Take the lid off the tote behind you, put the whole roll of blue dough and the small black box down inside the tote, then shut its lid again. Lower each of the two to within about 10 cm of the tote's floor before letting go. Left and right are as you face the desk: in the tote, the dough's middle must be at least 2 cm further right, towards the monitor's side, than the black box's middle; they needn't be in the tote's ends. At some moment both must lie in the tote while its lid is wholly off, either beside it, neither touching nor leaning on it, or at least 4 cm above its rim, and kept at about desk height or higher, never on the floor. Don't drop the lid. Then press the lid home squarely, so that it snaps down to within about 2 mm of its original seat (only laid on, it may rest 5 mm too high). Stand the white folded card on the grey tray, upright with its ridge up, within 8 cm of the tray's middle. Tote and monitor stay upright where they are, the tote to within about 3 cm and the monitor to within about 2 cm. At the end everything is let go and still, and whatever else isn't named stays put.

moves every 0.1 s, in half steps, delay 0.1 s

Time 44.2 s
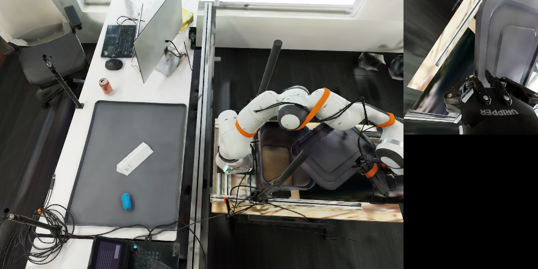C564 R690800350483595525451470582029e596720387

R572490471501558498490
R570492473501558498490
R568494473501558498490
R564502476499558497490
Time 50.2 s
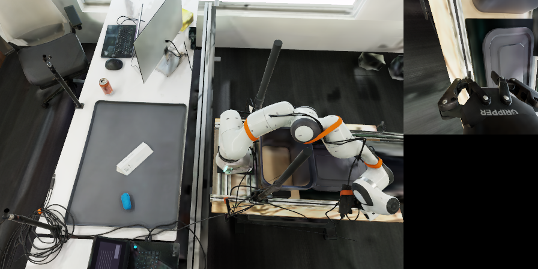C564 R677850324483593534531473591061e611740381

R227408433504570575500e448430466
R284428458502554562500e461446476
R279420471502558562500e455444475
R297420487500554561500e455450477
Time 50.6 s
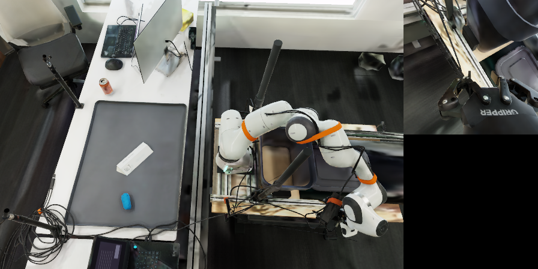C564 R642838315468583545562483577061e605732376

R329430497500546554500e463458484
R394454501499530537500e473470491
R450476502496516521500
R481488500493506515500
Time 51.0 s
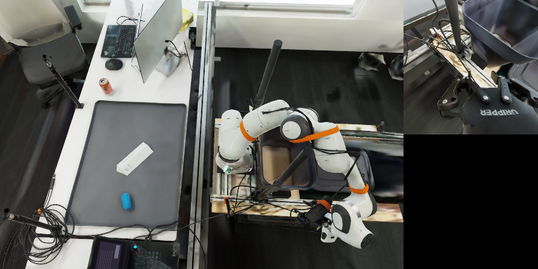C564 R622830314462575554577494563061e601728374

R491494499493502512500
R493494496493502512500
R493494496493500512500
R496494495495500509500
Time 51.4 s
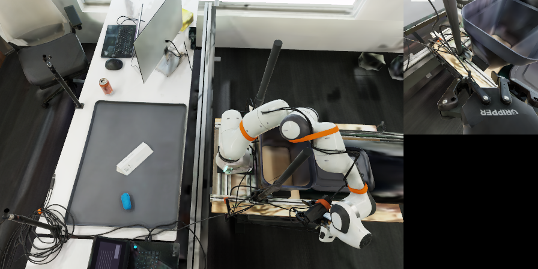C564 R621830315460575553578498563061e600727374

R500496496
R503496495
R503498495
R503500495
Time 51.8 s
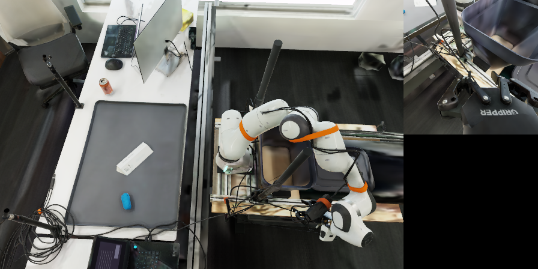C564 R620829315458574552578500563061e600726374

R503502495
R502502497
R500502496
R500502496
R500502496
R499502497
hold
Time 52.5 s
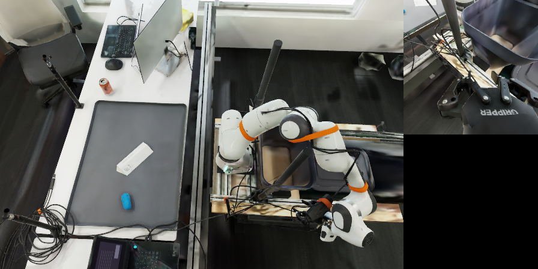C564 R621829314458575552578500563061e600726374

hold
hold
hold
R485518517509504505483
R472532534516510512483
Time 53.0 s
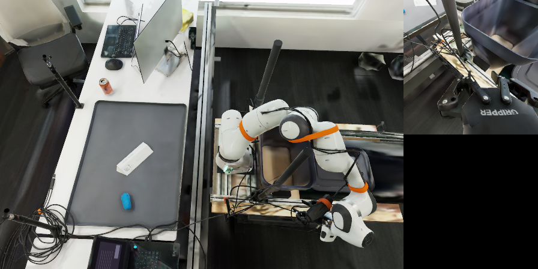C564 R621829315458574552578500563059e600727373

R456548553525514517465
R450560563530518520475
R463548550521516515483
R468550553522516514472
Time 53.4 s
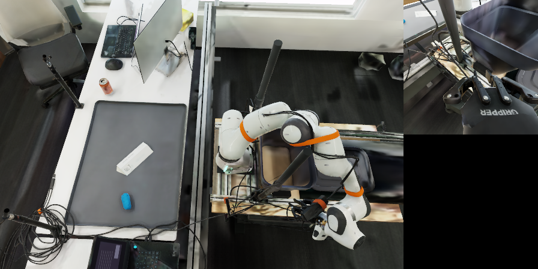C564 R614836321455564562581500559024e602730371

R468548560526518516481
R469548563522518514478
R469550558517516510487
R472548551510512506500
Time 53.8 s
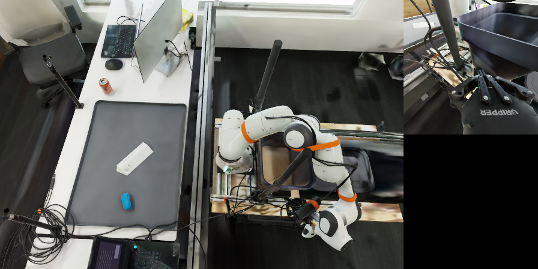C564 R608842328454554570584501554000e605735369

R476544551506508501500
R478546548504506498500
R479550546500506496500
R483546536499504495500
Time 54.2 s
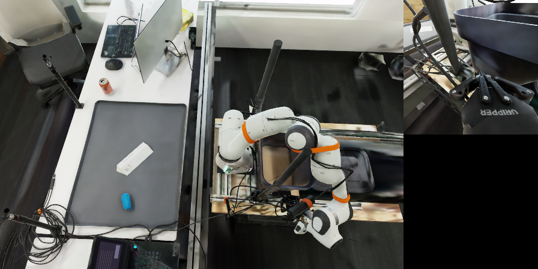C564 R604848334454550573585502552000e606737369

R489542526499504495500
R494538517497502493500
R498538511497502493500
R506534509499502495500
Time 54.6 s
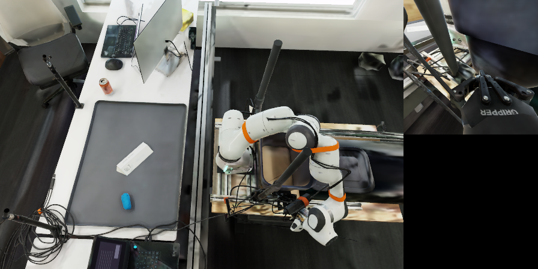C564 R603851336454550573585502552000e607737370

R515532507499502495500
R526526504499502495500
R535522500
R542518497
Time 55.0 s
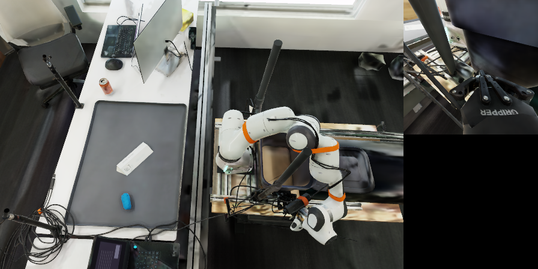C564 R604853337454550573585501552000e608738370

R549516497
R555516498
R554516500
R542518500
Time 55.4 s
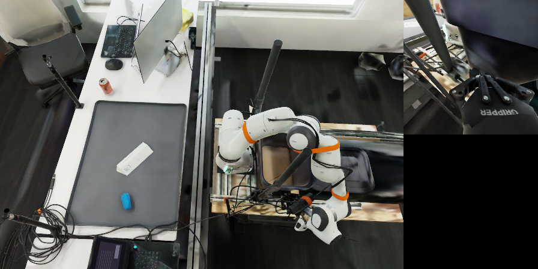C564 R610853337454552572585500553000e608739370

R538518500
R536518498500506500500
R538518500501506498500
R535518500501506498500
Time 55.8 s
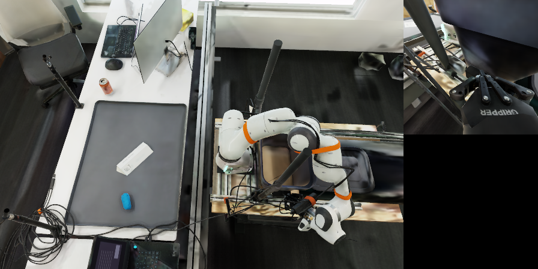C564 R613853336454552572584500554000e609741370

R532518501500506500500
R532518501500508500500
R535518500500508500500
R538518500499508497500
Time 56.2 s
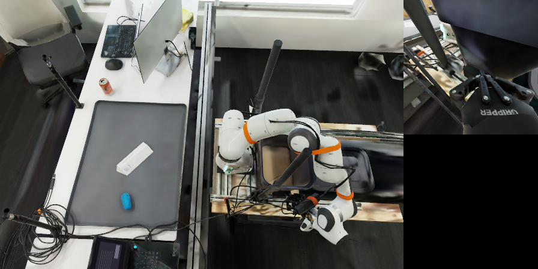C564 R616853336454551572584501554000e609742369

R532518501499506497500
R527518502498506499500
R522518502500506500500
R520518503500506500500
